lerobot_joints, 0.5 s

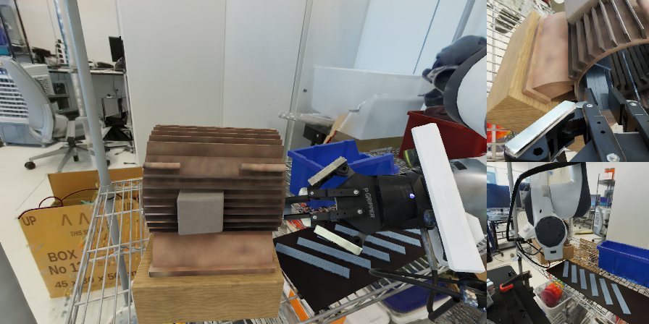R joints -9 29 20 -136 124 128 -41, 529 260 158, 49 80 -35, 69 -11 72, 21. Camera 267 423 365, 87 -27 -42, -26 -96 7
{"j1.pos": -8.8, "j2.pos": 28.5, "j3.pos": 19.8, "j4.pos": -136.1, "j5.pos": 124.3, "j6.pos": 127.7, "j7.pos": -40.9, "grip.pos": 24}

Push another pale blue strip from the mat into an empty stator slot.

{"j1.pos": -8.8, "j2.pos": 28.6, "j3.pos": 20.3, "j4.pos": -135.8, "j5.pos": 124.3, "j6.pos": 128.3, "j7.pos": -39.2, "grip.pos": 0}
